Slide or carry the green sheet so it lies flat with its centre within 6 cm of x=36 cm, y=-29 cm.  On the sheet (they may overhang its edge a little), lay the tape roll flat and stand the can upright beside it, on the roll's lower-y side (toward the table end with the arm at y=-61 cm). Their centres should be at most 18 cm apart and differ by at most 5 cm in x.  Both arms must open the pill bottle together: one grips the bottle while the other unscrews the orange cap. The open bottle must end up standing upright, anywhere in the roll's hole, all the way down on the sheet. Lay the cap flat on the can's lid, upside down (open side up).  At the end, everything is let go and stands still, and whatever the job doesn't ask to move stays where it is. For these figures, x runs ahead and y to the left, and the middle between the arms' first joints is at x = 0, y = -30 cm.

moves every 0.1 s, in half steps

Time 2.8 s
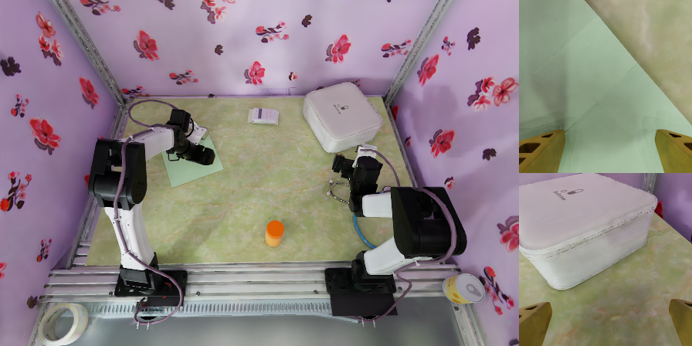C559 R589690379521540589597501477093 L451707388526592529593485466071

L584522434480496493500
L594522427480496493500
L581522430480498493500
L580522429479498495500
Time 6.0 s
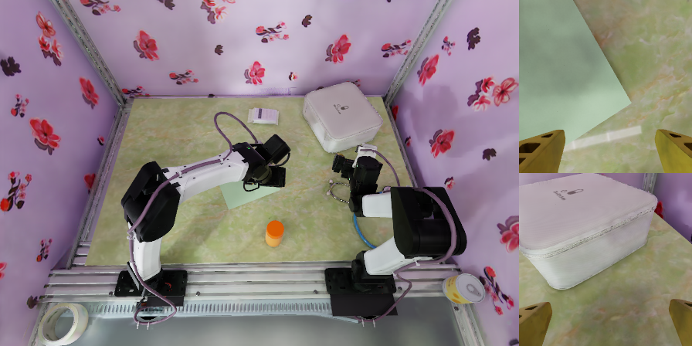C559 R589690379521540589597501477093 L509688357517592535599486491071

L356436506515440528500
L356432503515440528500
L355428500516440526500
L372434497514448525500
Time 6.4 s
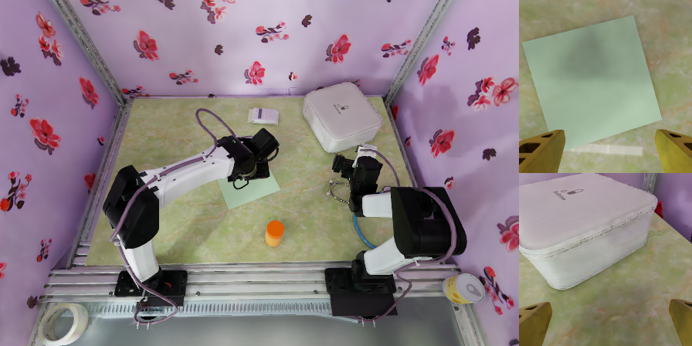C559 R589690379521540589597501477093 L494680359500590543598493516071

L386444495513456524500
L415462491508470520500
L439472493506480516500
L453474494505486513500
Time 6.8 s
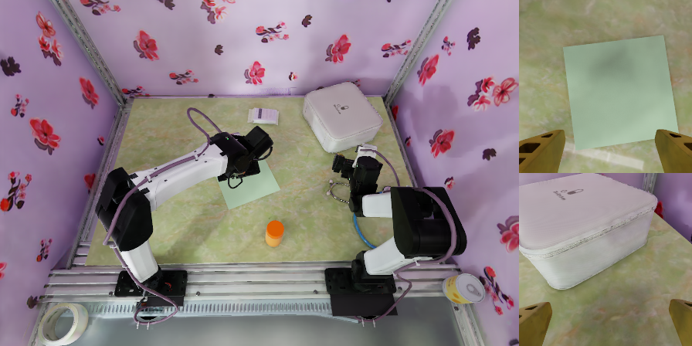C559 R589690379521540589597501477093 L486677359489589545596497528071

L460474494505490511500
L465474495505492511500
L466474496504492508500
L471476496504494508500
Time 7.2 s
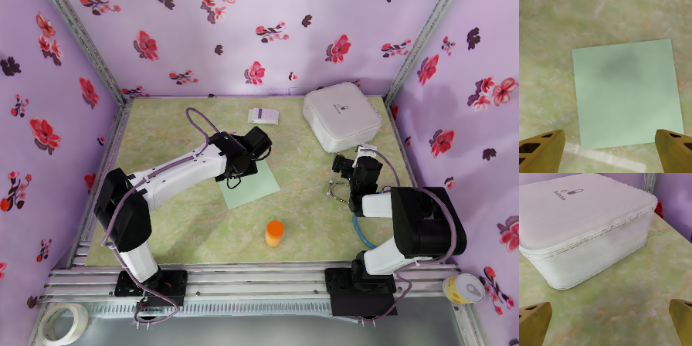C559 R589690379521540589597501477093 L483675359486588545595500531071

L480482498504496505500
L490490497
hold
hold
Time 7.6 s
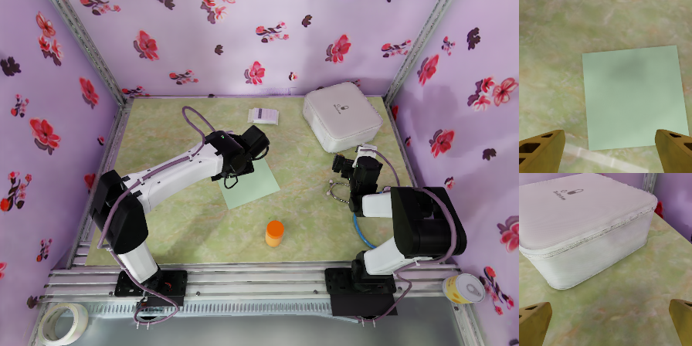C559 R589690379521540589597501477093 L481673358483587546595502532071

L504502501
L504500501
L504500501
L504502501
L504502501
L504500501
L504500501
L503500502
R504498491500504500500 L492502494498500499500
R511496481499508502500 L478502487497500498500
R522494462498516503500 L451504472493500495500
R531490446498522503500 L430508460491500496500
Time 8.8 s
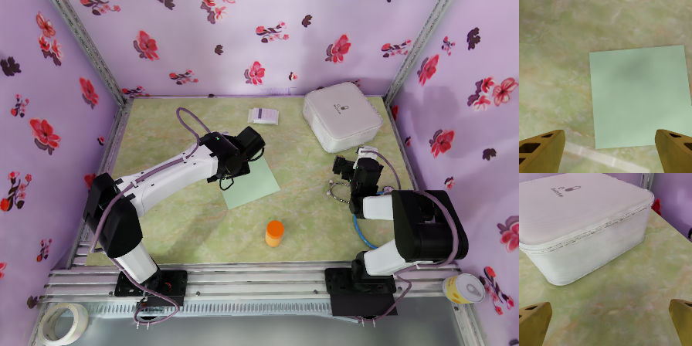C559 R589690377522541588597501475093 L476673356482587545594502534071

R534486446499524504500 L433510460491502496500
R539492442497528505500 L439514459489504495500
R544496438494530505500 L441520455486506495500
R546500435492532504500 L438522456485508494500
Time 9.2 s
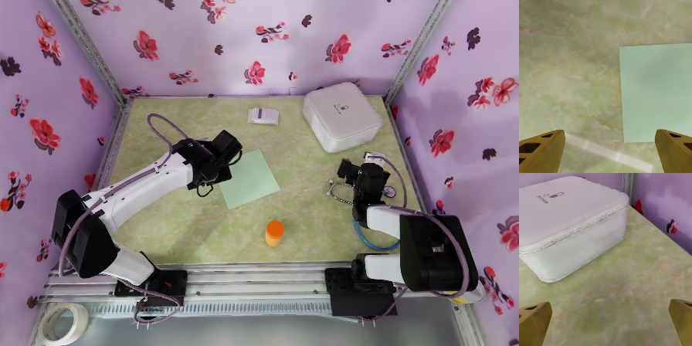C559 R593686369530541586594503466093 L463673350482589542593502536071

R549500432491534506500 L436520455486508492495
R549506427491534506500 L436518452486508492495
R548508426489534505500 L439520452486510492500
R549512424489534505500 L439520452485510494500
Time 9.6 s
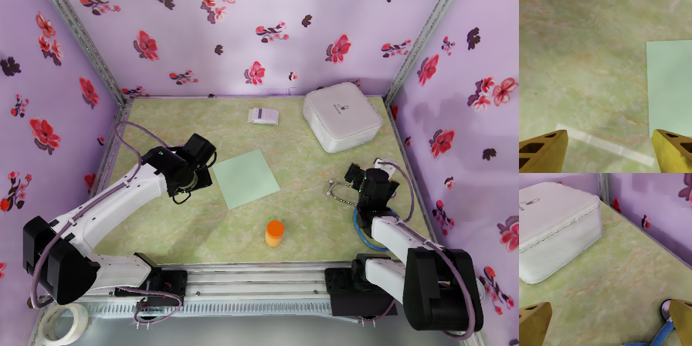C559 R598684361540542582589505454093 L451672344484591539593500537066

R549512424488534506500 L437524448483510496500
R547512423488534506500 L438526446483510496500
R546512422487534505500 L437526443481512496500
R544514421487534505500 L436526442479512495500
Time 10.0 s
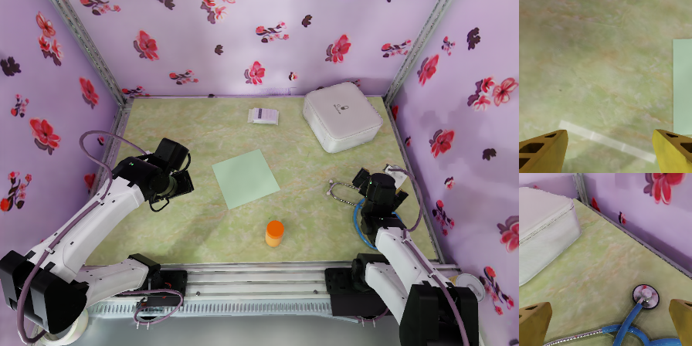C559 R603682352548544576582507443093 L438673338485592537592499539066

R546516422487532505500 L438526442479514495500
R547514420487532505500 L441528438477516494500
R545512419487532505500 L442528437479518492500
R540512423487532505500 L446528442479518492500
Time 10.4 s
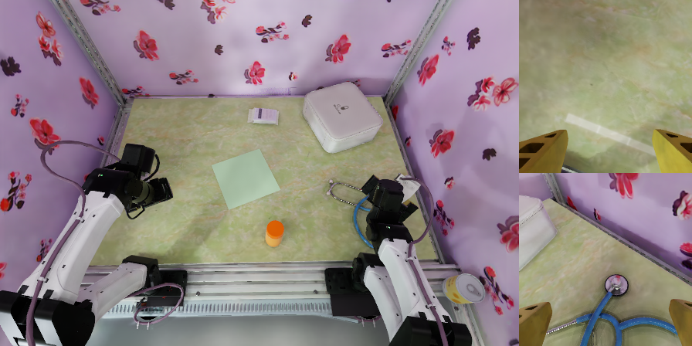C559 R609681343557547568574508433093 L424673331485593533591500541066

R540508423487532505500 L448528441479518492495
R539502425487532505500 L450528442480520491495
R539494427489532505500 L453528445481520489500
R538484429493532503500 L453526445482522487500
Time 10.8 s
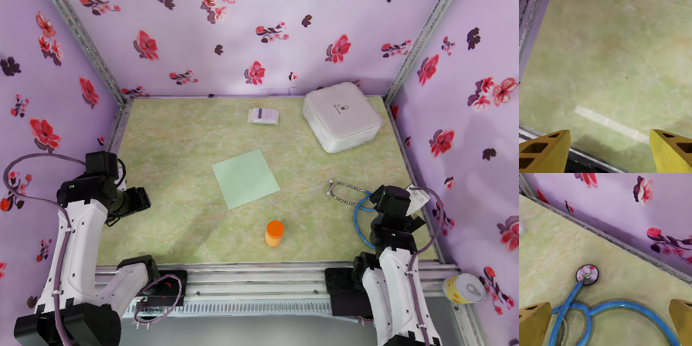C559 R614683333563553557564506423093 L411674323484595526590503544062

R538480429495532504500 L458526448483524486500
R537480431495530504500 L460526449486526485500
R536480432495528504500 L464526450487526484500
R530482433495526504500 L465526448488526482500
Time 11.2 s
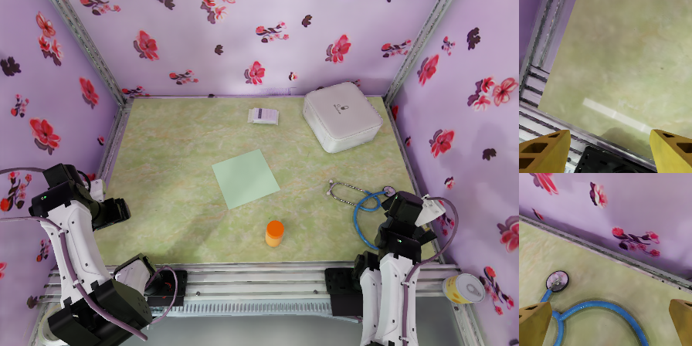C559 R621681322571554545550506413093 L399675313485597520590505544062

R526482440497522505500 L468526452488526482500
R525480441497520505500 L470522449493526483500
R525480441494518505500 L473516449494524484500
R521478446495516504500 L473512451496522485500
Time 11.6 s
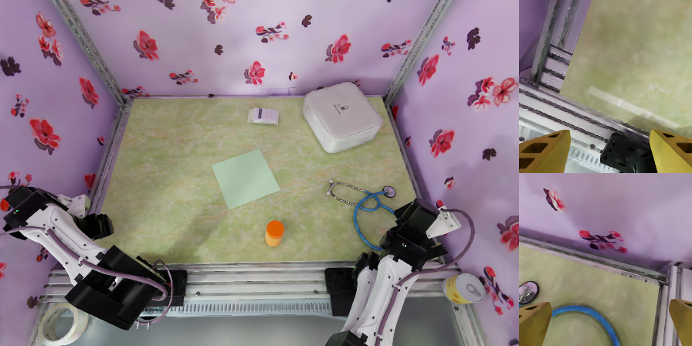C559 R626680312576557532535505407093 L390678302489599512590505543062

R518480447495514504500 L477510449498522486495
R515482447497514505500 L478508445499522487495
R517482448497514505500 L482506443502520487500
R516484450498512503500 L488506440502520487500
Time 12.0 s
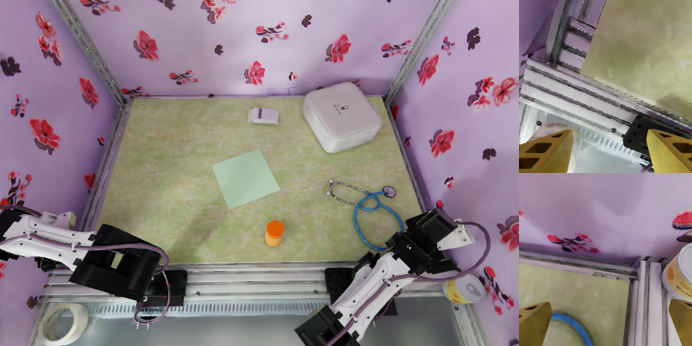C559 R630680302577560520522504403093 L384679289491599507590505543058

R515486452498512503500 L494508437502520487500
R512488452496510502500 L497508439501520488500
R511488454496510502500 L504512436499520487500
R512490452496510502500 L506516433499520487500
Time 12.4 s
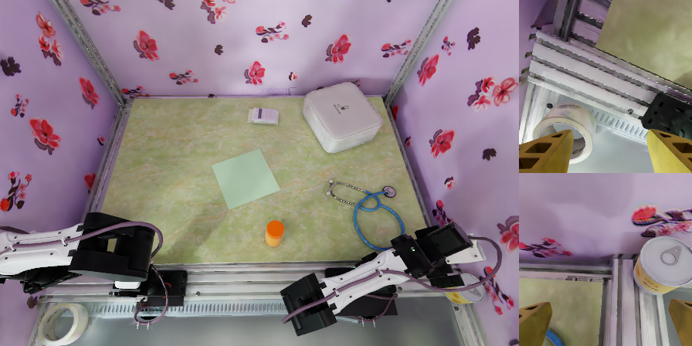C559 R633681292577563509509503400093 L382680277494600505591503542058

R513490450497510500500 L509520428498518489500
R514494456499508502500 L509522433498516489500
R512492466497506500500 L508524444499516492500
R513492478498502499500 L504526456500516493500
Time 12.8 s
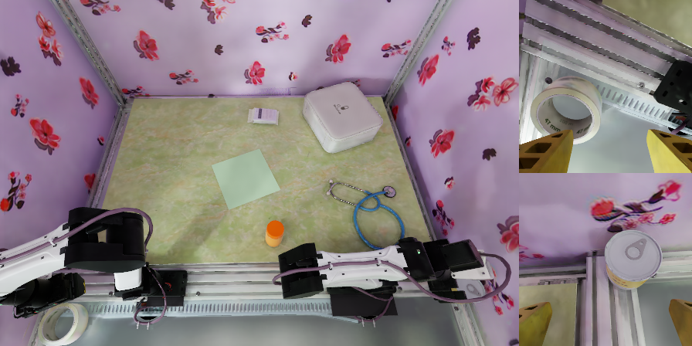C559 R634683282575566500498501400093 L383682265498600501591501541058

R514488483498500496500 L501526464501514496500
R514484483499500494500 L498526472502514497500
R515482489500500493500 L499526480505512496500
R516482492499498492500 L500526486505510496500
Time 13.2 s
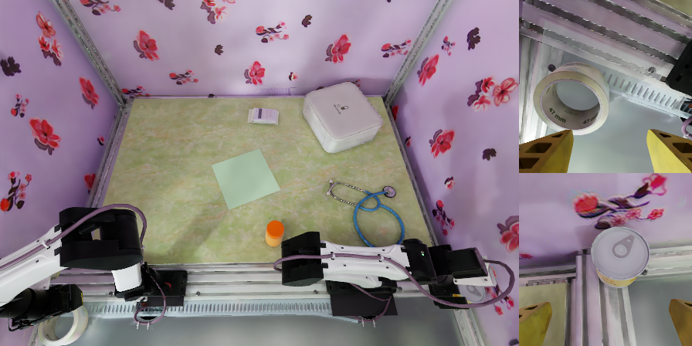C559 R634684279573568497495501400093 L383683259498600499592502538058

R516482494500498490500 L503526490506508495500
R516482492500500490500 L504526491506508495500
R516484492500500493500 L504528491506506495500
R514488490499500494500 L504528491506506495500
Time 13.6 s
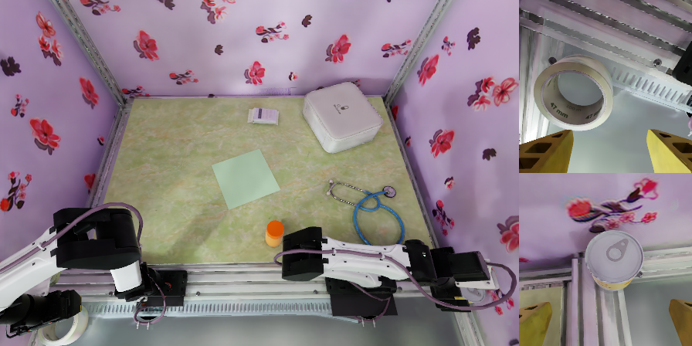C559 R635683277574567496493501400093 L383684256498600498593503537058

R513488495499500494500 L503528495506506495500
R513484499499498492500 L504526501506506495500
R512482501500498490500 L505524506506506495500
R512484501500498493500 L504522508508504496500
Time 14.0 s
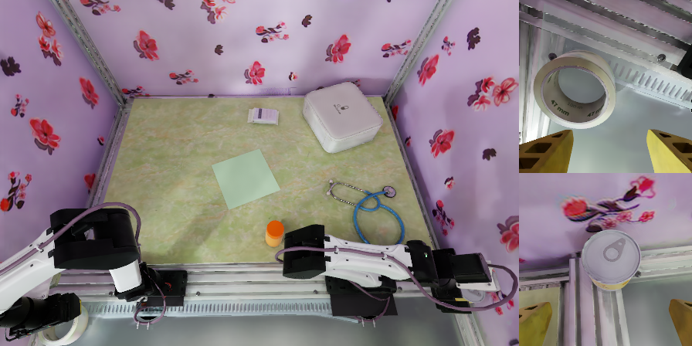C559 R635684277573568495493500400093 L383684255498600497593503537058

R512484501500498493500 L506522509509504494500
R510484500500498493500 L506522509509504494500
R509486501500498493500 L504518508508504496500
R507488500499498494500 L500510507
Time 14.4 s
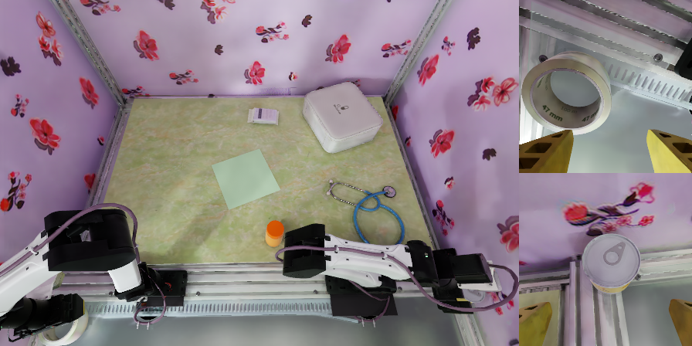C559 R636683277575566495493501400093 L384687255501600499594499535058

R504490501 L498504506
R502494501 L498502506
R502494501 L498502506
R500494500 L498500506
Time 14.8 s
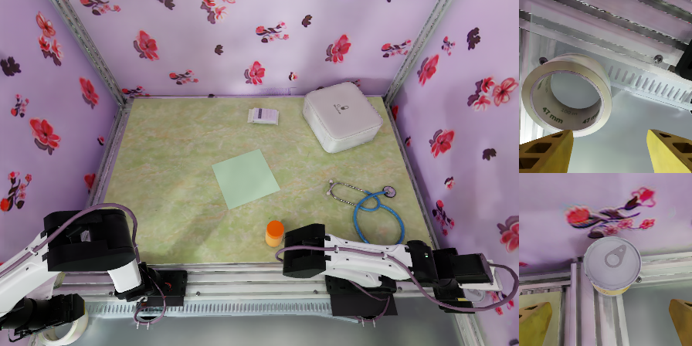C559 R636682277575566496494500400093 L384687255501600500594499535058

R500496500 L499500504
R500496500
R500496500
R500496500
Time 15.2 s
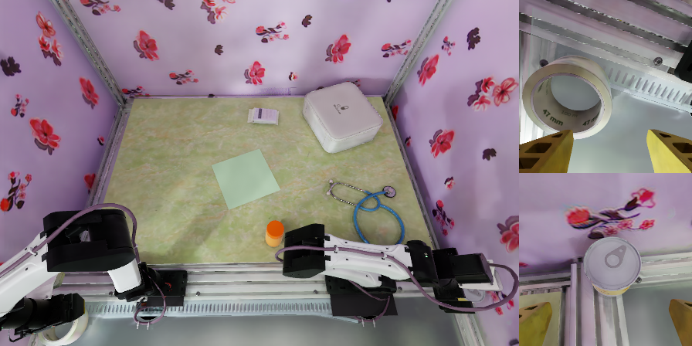C559 R636682277576565496494500400093 L384687256500600501594499535058

hold
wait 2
R501508498 L501510498500498500495
R502518497 L500520497500498500495
R515538493 L497542493
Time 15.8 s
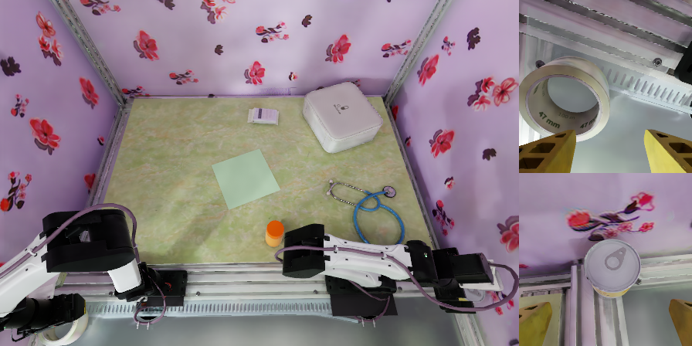C559 R637682277577564496494500400093 L384689256501600501594498535053

R523558492501502498500 L494560491
R535576493 L491568489
R542572496 L487562491497500505500
R542548496 L481544489495502507500
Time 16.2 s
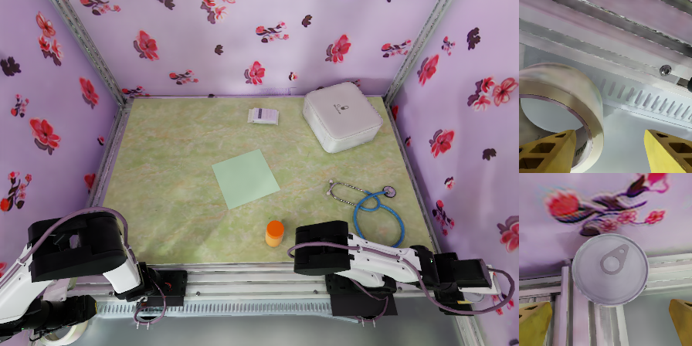C559 R642691276574567495493500400093 L386700256504600503593495536053

R541532495500502493500 L481528489494502508500
R534526497500502490500 L483518490495502507500
R527528497500502493500 L489514492497502505500
R520530497 L492512494
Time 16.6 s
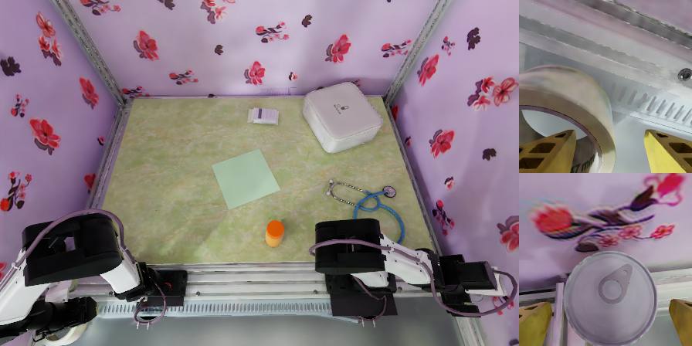C559 R648693275577564495493501400093 L384703255502600502593498536053

R512530496 L495510497
R504530498 L495508497
R502528497 L497506498
R501534498 L497504498
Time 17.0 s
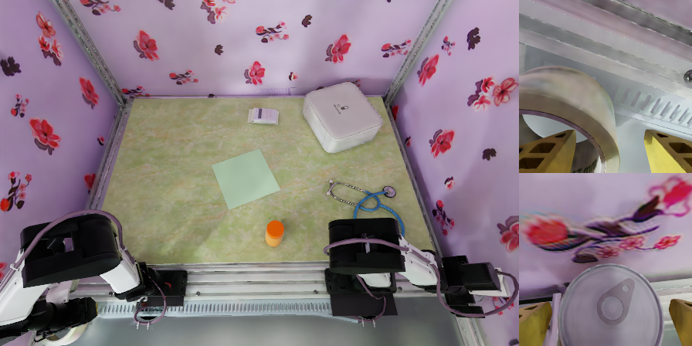C559 R651694275578562495493501400093 L384703255501600501593499536053

R500540497
R494536498
R490530500
R486526500
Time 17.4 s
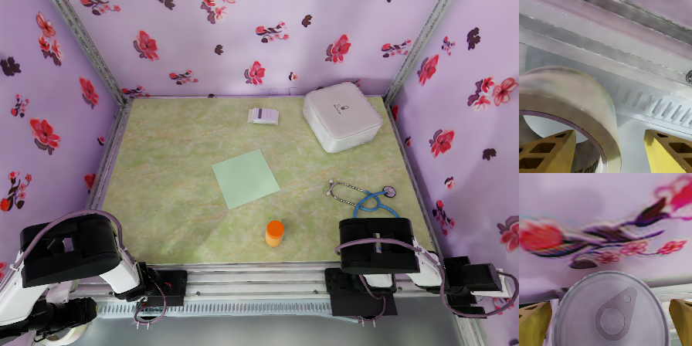C559 R653695274579561495493501400093 L384704255501600501593499535053

R483530500501502506500
R480534501500502507500
R480534501500504507500
R483528500501502508500
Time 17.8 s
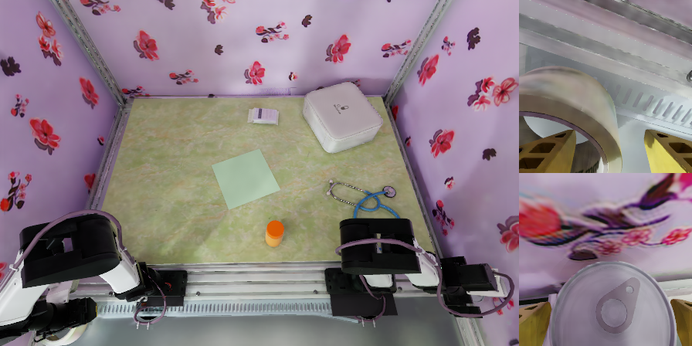C559 R651698275578563495494501400093 L383704255501600501594499535053

R491514499
R498504496
R497504498
R498504499
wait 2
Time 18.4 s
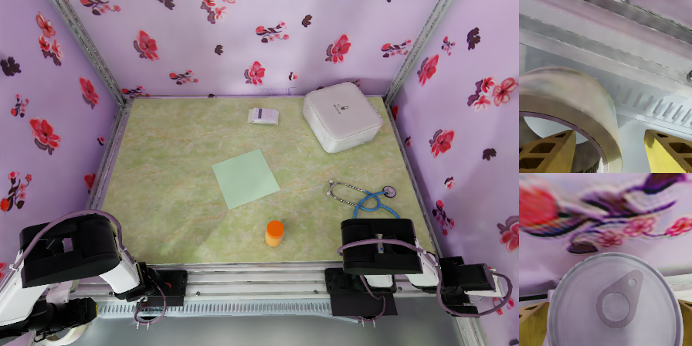C559 R651699275577564496493501400093 L384704255501600501594499535053

hold
hold
hold
R498500499498500499460 L501500498500500500460
R500502500498500499460 L501500498500500500460
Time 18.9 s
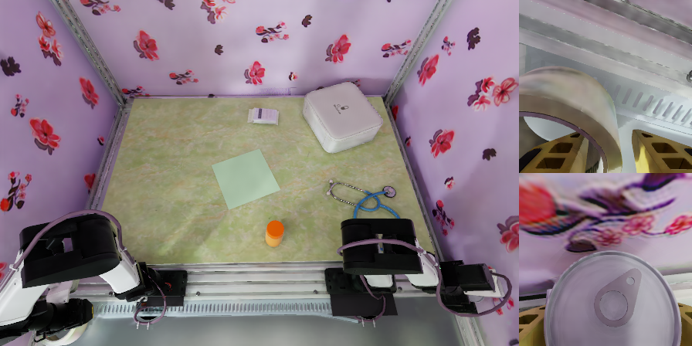C559 R651699275577564495493501400073 L383704255501600501594499535025

R500500500500500500460 L500502500500500500467
R500502500500500500460 L502502501500500500485
R500502497500500500460 L502502501500500500485
R500502500 L502502501500500500485
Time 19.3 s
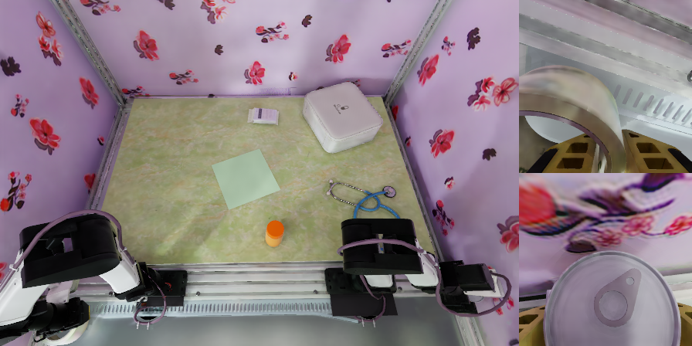C559 R651699275577563495493501400073 L383704255500600501594499535016

R494486501 L503486500
R489468502 L504472501
R486462502 L508442506500504500490
R492460501 L514414512500508500490
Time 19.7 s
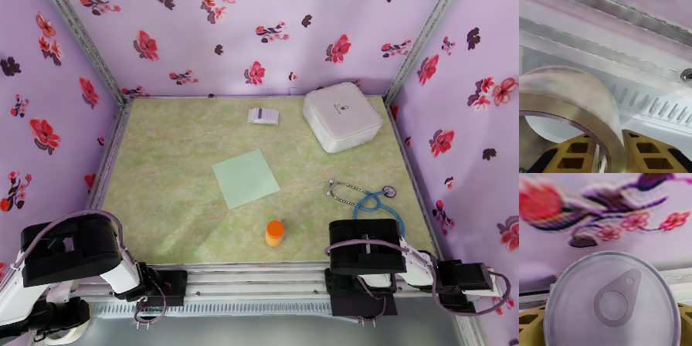C559 R648697275577564495493501400073 L384702255501600502594498534016

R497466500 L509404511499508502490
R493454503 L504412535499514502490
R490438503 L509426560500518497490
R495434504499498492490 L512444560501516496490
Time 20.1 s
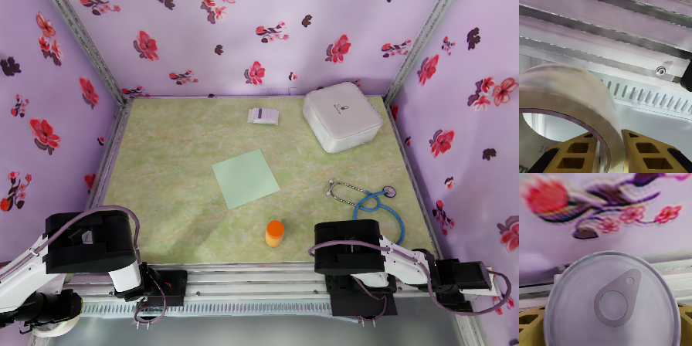C559 R645695275576565495493501400073 L383692260499600500597500524008

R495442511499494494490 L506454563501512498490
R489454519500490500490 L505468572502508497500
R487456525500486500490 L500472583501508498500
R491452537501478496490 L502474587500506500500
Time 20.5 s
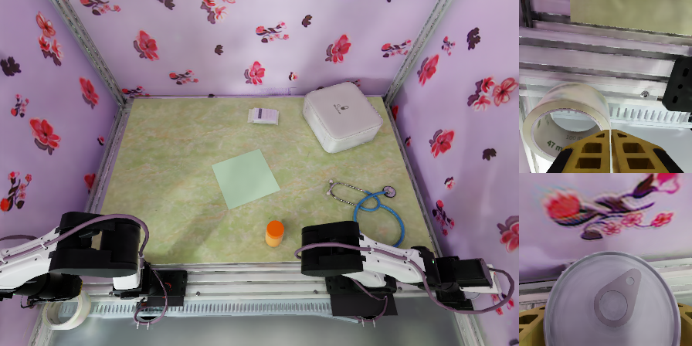C559 R643691277575566496494501400073 L383690272501600500599499512000

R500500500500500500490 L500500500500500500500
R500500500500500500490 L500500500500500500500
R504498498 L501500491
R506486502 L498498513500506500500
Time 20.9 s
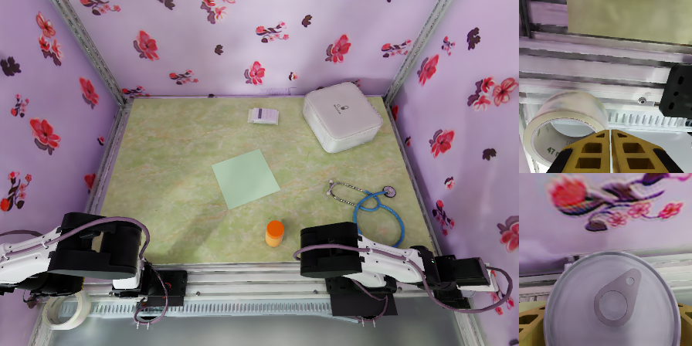C559 R642693277574568497496501400073 L383690274502600500599498511000

R507482500500500493490 L497496508
R507482500500500493490 L496496502
R507482500500500493490 L496496502
R507482500500500493490 L496494495500498503540
R506484502500500493490 L496492488500498503540
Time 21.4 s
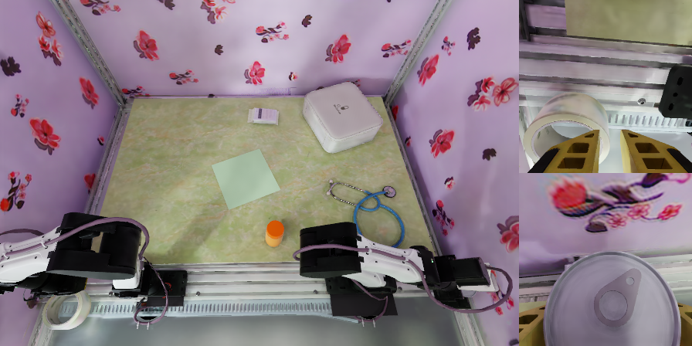C559 R642693277574567497496501400073 L383690274502600500599498511027

R506486502 L496490470500494503539
R504488501 L497490456499492504515
R506492499 L496494450499492504507
R506492499 L493500451499494504500
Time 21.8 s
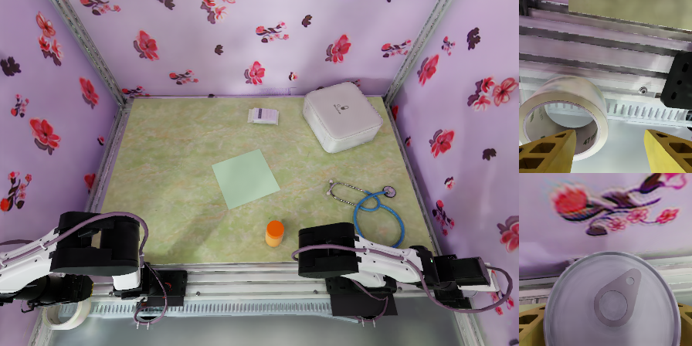C559 R642692277575566497495501400073 L384690268502600501598498517053

R504492501 L489518463
R506492499 L490532473
R506492499 L490528486499504504500
R504492501 L493530490
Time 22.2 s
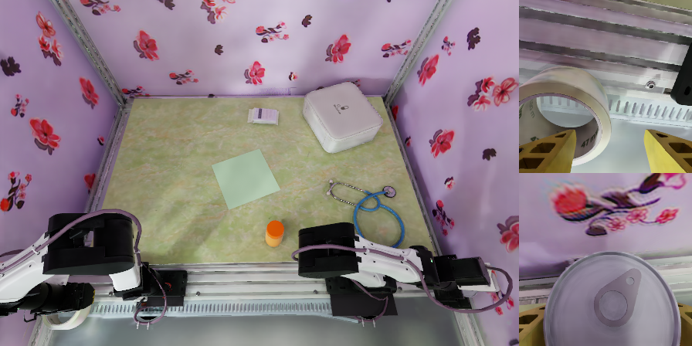C559 R642692277575566497495501400073 L384695264502600501598497518053

R504494501 L489526492498500506500
R504494501 L492528494
R504494501 L492524494
R503494500 L490520493
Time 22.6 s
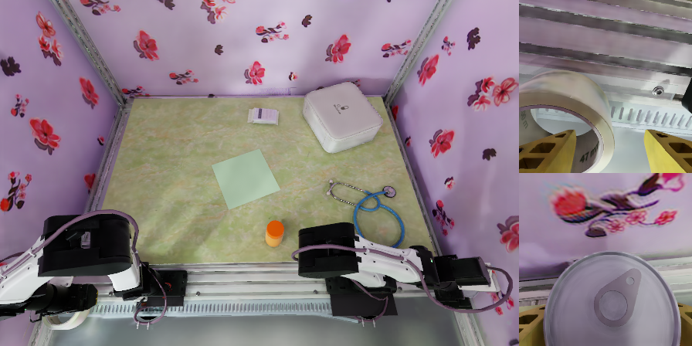C559 R642692277575566497495501400073 L384699264502600501598498517053

R503496500 L490514493
R502496501 L495514494
R502496501 L495516494
L496518495
